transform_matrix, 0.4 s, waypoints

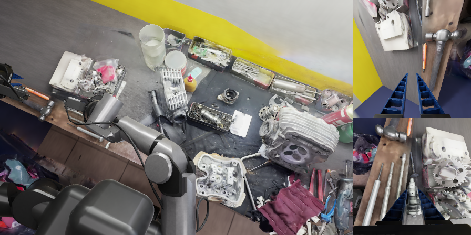R 337 305 19, 13 53 -84, 97 11 22, 29. L 306 566 126, 45 2 -90, -89 5 -44, 21. Camera 182 -132 1004, 26 11 -96, 41 -91 0
right matrix: -0.208 0.970 0.129 0.337 0.841 0.110 0.530 0.305 0.500 0.218 -0.838 0.019; gripper: 0.029
left matrix: -0.035 -0.895 0.445 0.306 -0.999 0.049 0.020 0.566 -0.040 -0.444 -0.895 0.126; gripper: 0.021

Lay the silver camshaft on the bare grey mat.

right matrix: -0.210 0.969 0.129 0.337 0.841 0.111 0.530 0.305 0.499 0.220 -0.838 0.020; gripper: 0.040
left matrix: -0.034 -0.895 0.444 0.306 -0.999 0.049 0.021 0.566 -0.040 -0.443 -0.896 0.126; gripper: 0.022
